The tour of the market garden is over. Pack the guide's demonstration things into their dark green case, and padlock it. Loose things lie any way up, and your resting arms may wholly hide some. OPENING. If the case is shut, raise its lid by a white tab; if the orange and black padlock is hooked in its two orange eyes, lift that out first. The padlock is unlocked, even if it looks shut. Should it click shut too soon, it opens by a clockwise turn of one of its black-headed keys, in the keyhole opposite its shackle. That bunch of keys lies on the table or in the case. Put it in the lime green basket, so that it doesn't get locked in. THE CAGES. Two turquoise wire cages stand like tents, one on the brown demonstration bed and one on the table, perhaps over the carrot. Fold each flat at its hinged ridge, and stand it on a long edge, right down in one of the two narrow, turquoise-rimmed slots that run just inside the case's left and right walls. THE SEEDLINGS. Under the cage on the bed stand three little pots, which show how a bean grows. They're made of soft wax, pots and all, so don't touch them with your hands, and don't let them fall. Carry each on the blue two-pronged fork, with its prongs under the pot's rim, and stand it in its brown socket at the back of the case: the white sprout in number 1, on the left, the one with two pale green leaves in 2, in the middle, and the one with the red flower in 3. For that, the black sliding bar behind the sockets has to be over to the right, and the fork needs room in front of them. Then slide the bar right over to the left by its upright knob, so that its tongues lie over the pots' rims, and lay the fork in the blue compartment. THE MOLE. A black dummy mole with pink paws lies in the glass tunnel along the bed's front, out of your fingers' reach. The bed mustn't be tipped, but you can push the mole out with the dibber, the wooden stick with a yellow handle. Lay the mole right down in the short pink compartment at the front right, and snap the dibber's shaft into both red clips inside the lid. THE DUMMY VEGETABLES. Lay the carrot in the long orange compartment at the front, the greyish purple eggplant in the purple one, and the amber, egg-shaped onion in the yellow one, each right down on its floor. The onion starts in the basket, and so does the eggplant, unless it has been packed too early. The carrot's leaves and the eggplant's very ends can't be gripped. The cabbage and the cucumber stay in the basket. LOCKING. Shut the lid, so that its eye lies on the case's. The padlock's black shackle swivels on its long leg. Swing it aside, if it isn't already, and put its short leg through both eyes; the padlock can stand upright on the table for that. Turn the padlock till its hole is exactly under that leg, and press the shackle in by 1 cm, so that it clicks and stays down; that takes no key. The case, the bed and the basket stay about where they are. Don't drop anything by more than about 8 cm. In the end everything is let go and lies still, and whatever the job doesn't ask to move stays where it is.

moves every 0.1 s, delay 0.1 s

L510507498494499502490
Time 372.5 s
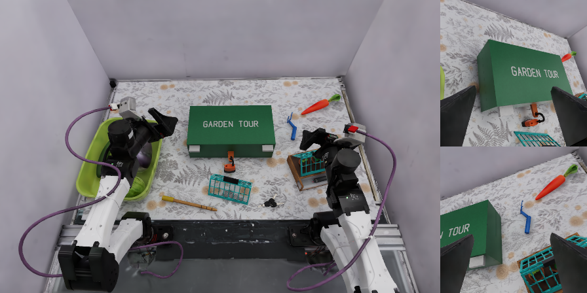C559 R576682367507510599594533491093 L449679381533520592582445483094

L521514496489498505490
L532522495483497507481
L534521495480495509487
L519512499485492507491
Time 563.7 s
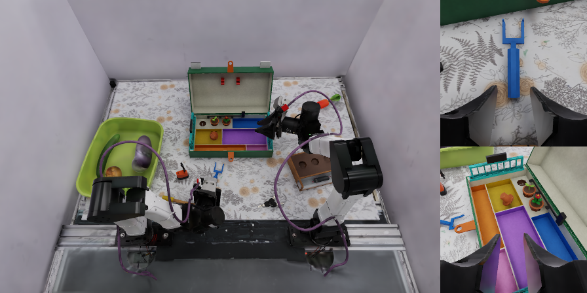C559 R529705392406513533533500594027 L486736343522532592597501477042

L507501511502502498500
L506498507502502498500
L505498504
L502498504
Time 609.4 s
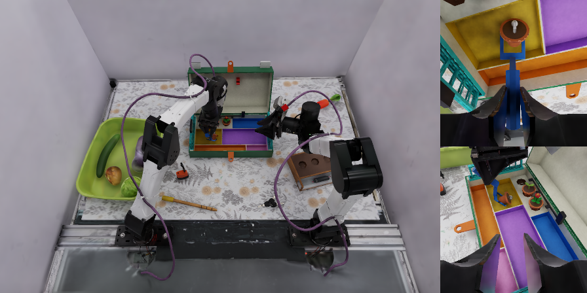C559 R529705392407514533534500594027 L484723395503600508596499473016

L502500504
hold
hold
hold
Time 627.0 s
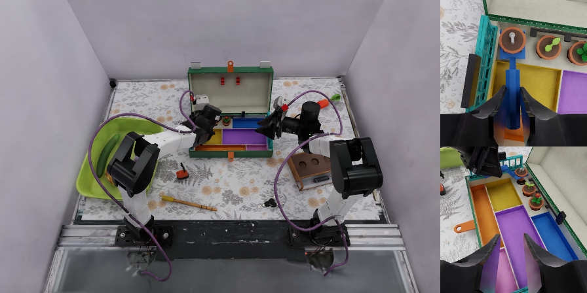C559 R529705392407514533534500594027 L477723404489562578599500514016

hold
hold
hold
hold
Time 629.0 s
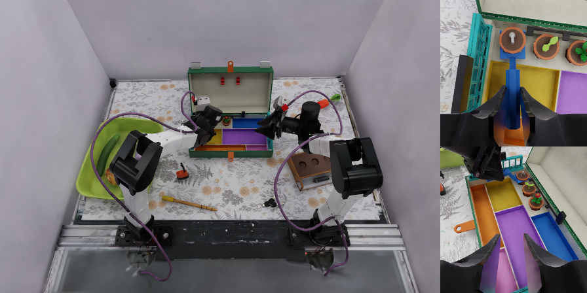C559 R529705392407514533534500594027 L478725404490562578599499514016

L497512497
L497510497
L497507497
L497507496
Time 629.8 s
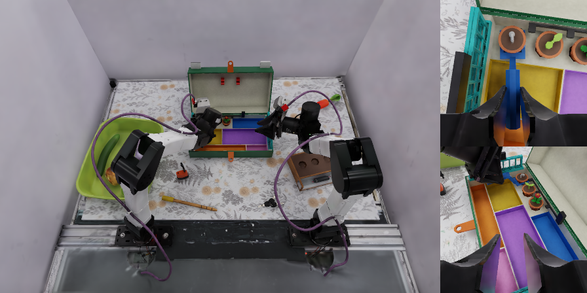C559 R529705392407514533534500594027 L477728404490562578599499514016

hold
hold
R506499505498506500515 L501501490
R512498510497513500515 L502501482
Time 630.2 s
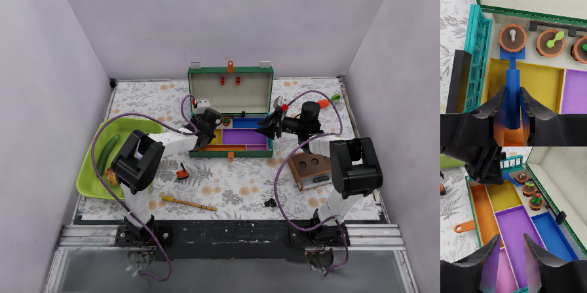C559 R529705392407514533534500594029 L477729404490562578599499514016

R520498515495520500524 L503501474
R526497519494525501514 L505496470
R530493522495528501513 L505495472
R531491523495529501500 L504494478
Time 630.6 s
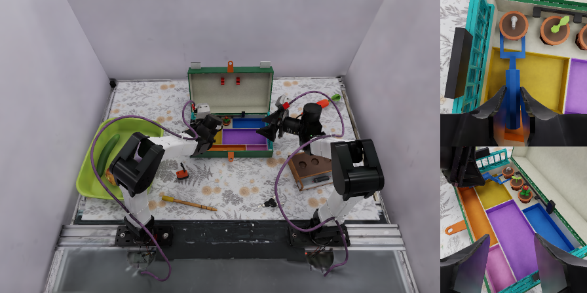C559 R533707395413517546547505588054 L477730399489561578599500514016

R531491524495530501500 L502484479
R532492523494531501500 L501475477
R534497522493531501500 L500469470500506501490
R535502522492531501500 L499466468503513502490
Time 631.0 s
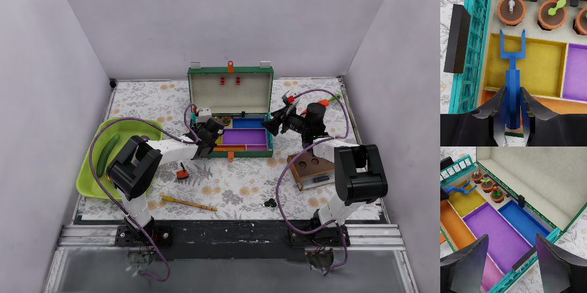C559 R540705402427519566568508573056 L478729394490562577599501512016

R535506521492531502500 L496474468504520503490
R536508521492532502500 L498482470504525505490
R536509522493532502500 L508487479505529505490
R535510522493532501500 L516487487506531504490
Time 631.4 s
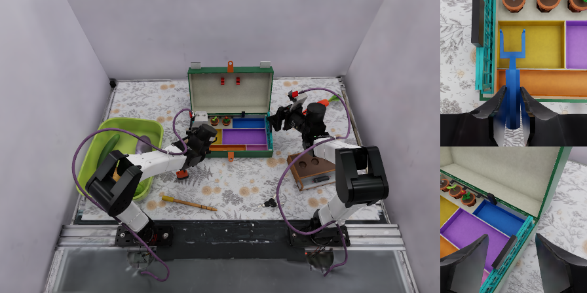C559 R547706407444524579583512555056 L475723385497561580600503501016

R534511522493531501500 L524485498507532503490
R534512523493531501500 L529484505507533502490
R532511525493531501500 L532482510508533502490
R530509526494531501500 L532483512508533502490
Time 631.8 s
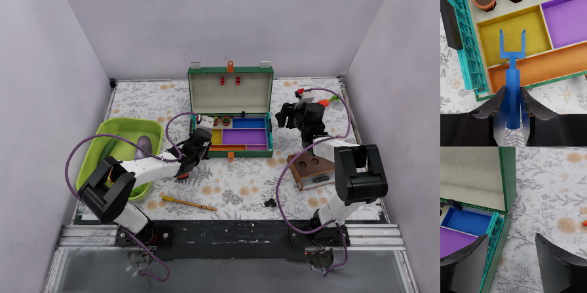C559 R559711412472532591596515525056 L479723382518559579595510472016

R530507525495531501500 L532486513507533502490
R531507524495531501500 L534488513507533503490
R532508523495531501500 L535487514507534503490
R532508522495531501500 L538481516508534502490
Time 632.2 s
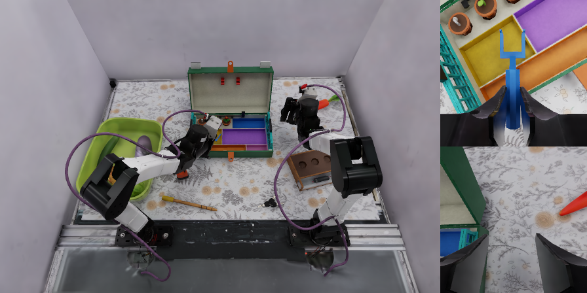C559 R567715419496538592599516497056 L484724385535559573584515448016

R531509521495531501500 L539476517509534500490
R531510519495531501500 L538476516509534500490
R530511518494531501500 L537479514509534500490
R530511517494531500500 L536481513508535501490
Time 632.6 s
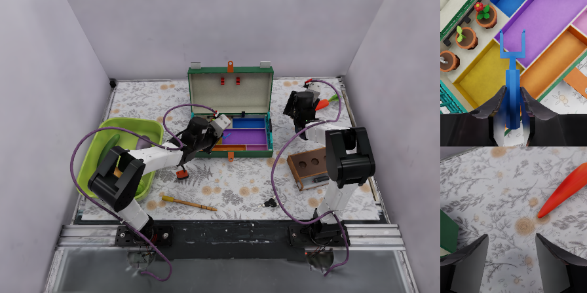C559 R575719425521543588594515470056 L491722389552558563566520428016

R530511516494531500500 L538482515508535501490
R531512514494531500500 L539483516507535502490
R530513511494530499500 L541485520506533502490
R530513509493529499500 L542488521504532502490
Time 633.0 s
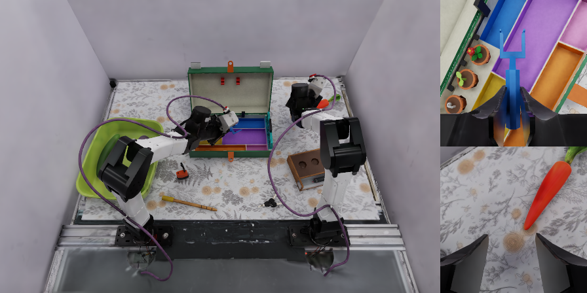C559 R582721431539548579585514449056 L499720395565556552546526415016

R526511504494525499500 L536490517503527502490
R525510503494523499500 L534491516502525502490
R524509501494522498500 L532492515501524502490
R524509502495522498500 L533490518501523501490
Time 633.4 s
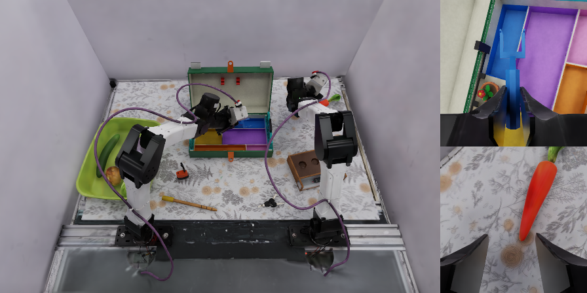C559 R587725436555553565571511431056 L511719405574556538522532408016

R522508499496518497500 L525492511500519500490
R526510498494520497500 L516495501498515500490
R528509499494521497500 L511495495497512500490
R529507503495522497500 L511492496498510499490
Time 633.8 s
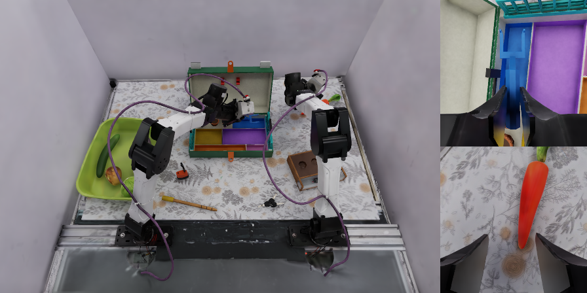C559 R590727439563555555561509421056 L517719411577558529509535407016

R527508497494520497500 L511494498499509498490
R524508491493517496500 L510498497498508498490
R520506490494514496500 L509500496498508498490
R519504490495512495500 L509500497498507497490
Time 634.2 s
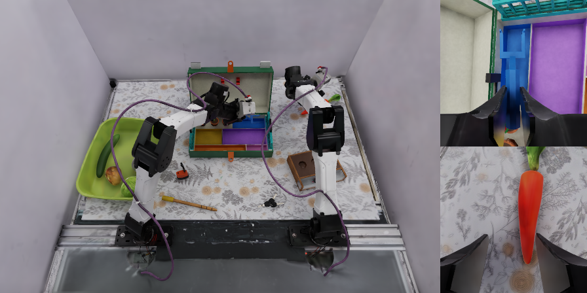C559 R595729443569557543548507413056 L518721412577559526505535406016

R518503492496511495500 L510499497499507497490
R519502494496511495500 L510497498499507496490
R518502495496511495500 L511495499499507496490
R516501493497509495500 L510491499500506496490
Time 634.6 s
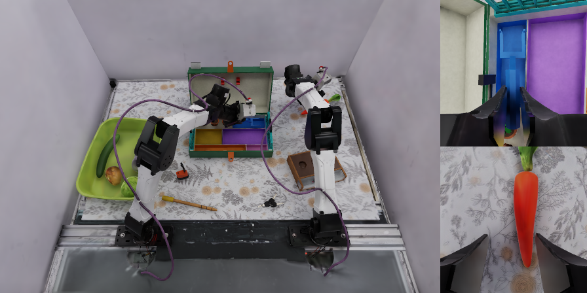C559 R596730443572558538543506410056 L519725412576560523502534406016

R515501490496507495500 L509488498500506495490
R513500489497505495500 L508486497500505495490
R513499491498505495500 L508486497500505495490
R513498493498505495500 L508486497500505496490
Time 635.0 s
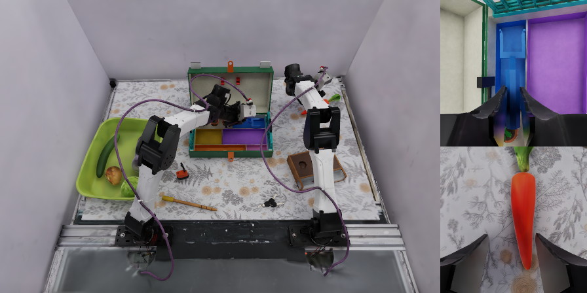C559 R597731443573559535540504408056 L519725412577560523501534406016

R511499493498504495500 L508486497499505496490
R508499495499503497500 L507487498500504496490
R504500498 L505492497499503497490
L501499496
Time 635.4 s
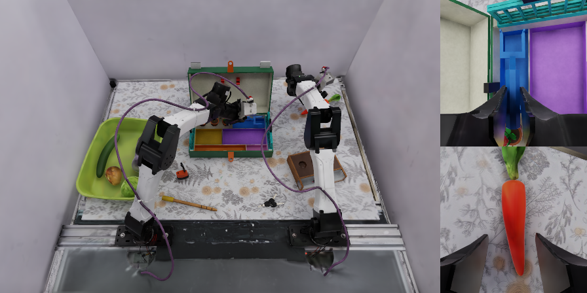C559 R600730441576557531537502407056 L521722413579557521500535406016

L499501497
R499501500 L499501499
R498502500
R498502500
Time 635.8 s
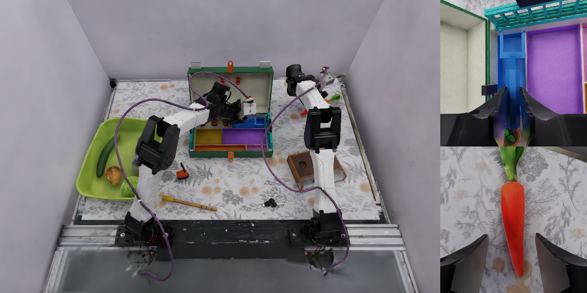C559 R601730441577556531536502407056 L521722412580557519499533406016

R499502500
R499502500
R499501500
R499502500
R499502500
R499501500 L500506504
R499502500 L501513507501499499490
L501514507
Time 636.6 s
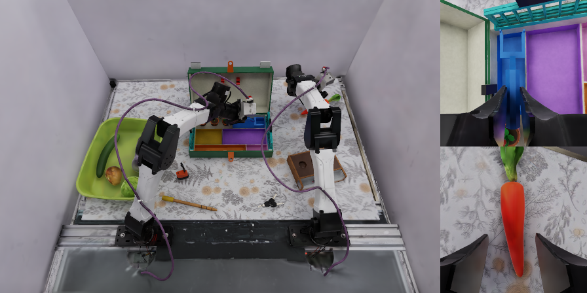C559 R601730441577556531536502407056 L521722412580557519499533406016

L501514507
L500511506
R499499502 L501509505
R499499502 L500511506
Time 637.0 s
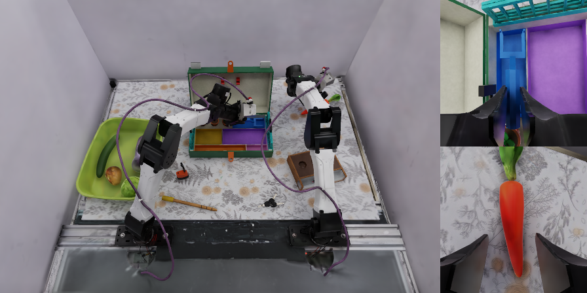C559 R601731440577556530536501407056 L521725413580557519499533406016

R499499501 L500513506
R499499501 L500514505
L501514505
L501512505
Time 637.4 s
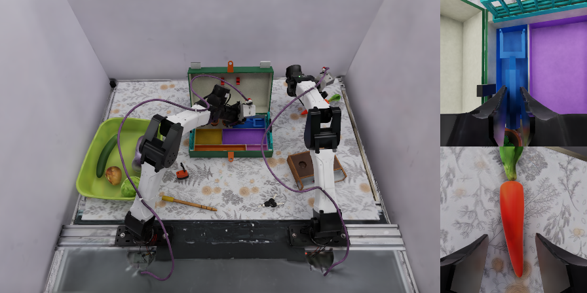C559 R601731441577556530536501407056 L521728414580557519500533406016

L502511505
L501510505
L501507504
L501504504
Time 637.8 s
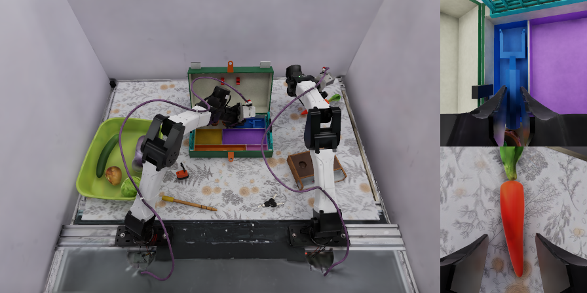C559 R601731441577556531536501407056 L521731415580557519500532405016

L502501503
L502501502
L502501502
L502501502
